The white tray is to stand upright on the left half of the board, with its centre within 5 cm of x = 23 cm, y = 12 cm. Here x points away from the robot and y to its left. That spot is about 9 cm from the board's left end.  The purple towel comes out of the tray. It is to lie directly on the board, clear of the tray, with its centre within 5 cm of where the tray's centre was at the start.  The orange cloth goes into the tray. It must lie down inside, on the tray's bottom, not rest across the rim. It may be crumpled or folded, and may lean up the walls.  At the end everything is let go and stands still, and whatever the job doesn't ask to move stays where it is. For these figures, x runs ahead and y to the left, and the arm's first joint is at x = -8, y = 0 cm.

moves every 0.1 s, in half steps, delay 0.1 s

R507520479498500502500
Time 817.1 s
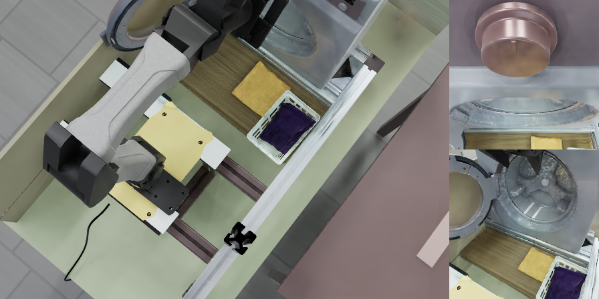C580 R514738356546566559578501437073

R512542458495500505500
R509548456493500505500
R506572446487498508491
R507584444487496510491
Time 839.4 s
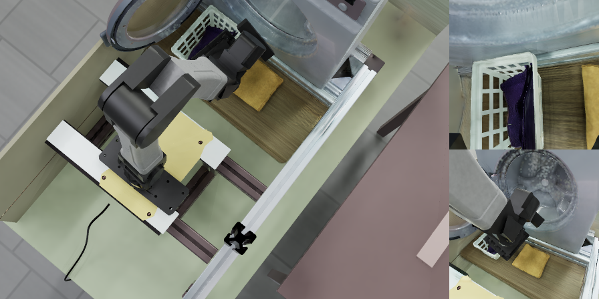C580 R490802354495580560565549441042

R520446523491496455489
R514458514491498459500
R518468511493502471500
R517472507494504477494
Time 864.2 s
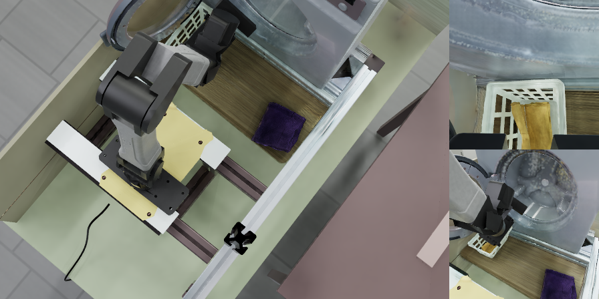C580 R485804367501575566574544449017

hold
hold
hold
hold
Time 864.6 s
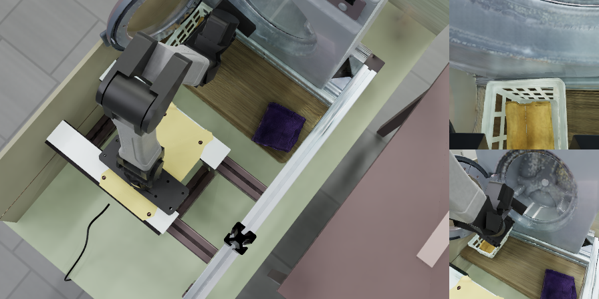C580 R485804367501575566574544449024

R501468492493502495500
R500438486484502490500
R516400475485504480507
R544366485493504467507
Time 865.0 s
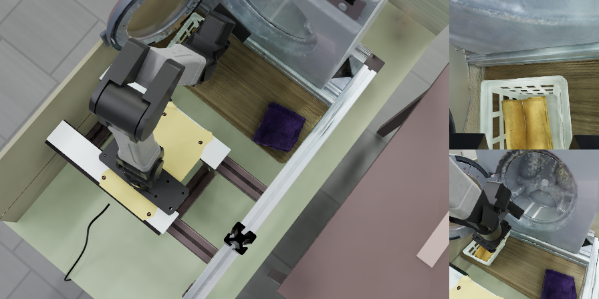C580 R480803359498584553572538442025

R559356476496502460514
R563364464491502459508
R552404482499500466505
R546438507506500475500
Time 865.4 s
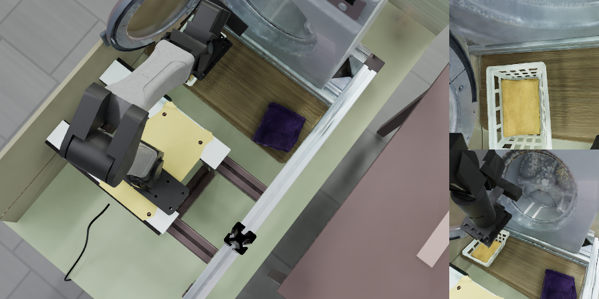C580 R483786350508590543575523438041

R535462515509500482500
R527468514508500489500
R525468516511500490500
R523468517511500490500
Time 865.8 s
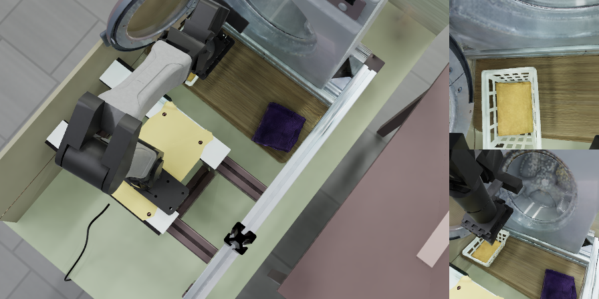C580 R485784349512590542576518438040

R519470517509498493500
R512476514507498495500
R505488507
hold
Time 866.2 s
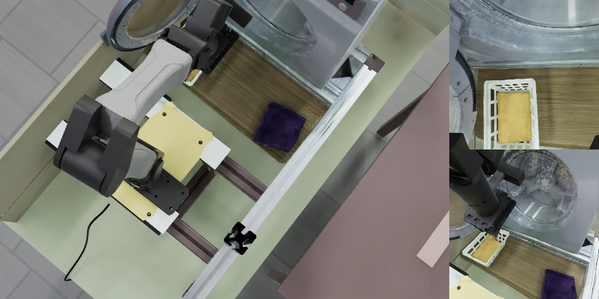C580 R488780351516588545577518439040

hold
hold
hold
hold
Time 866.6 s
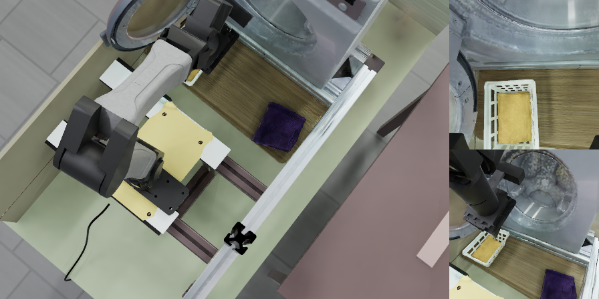C580 R488780351516588546578517439040

hold
hold
hold
hold
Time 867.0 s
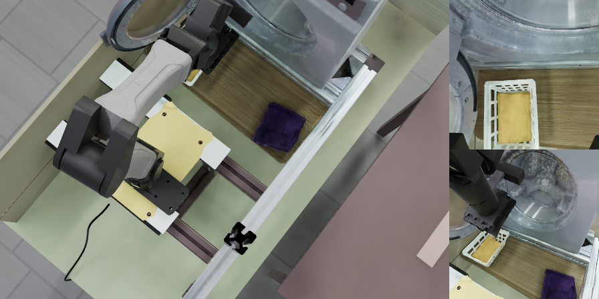C580 R488780351516588546578517439040

hold
hold
hold
hold
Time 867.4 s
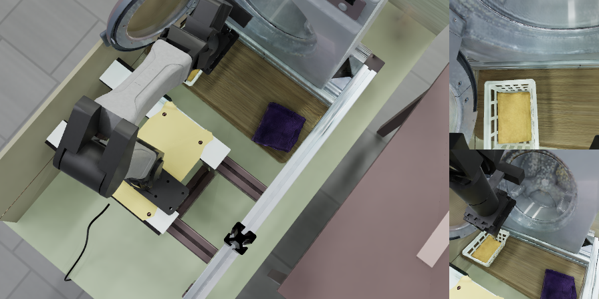C580 R488780351516588546578517439040

done
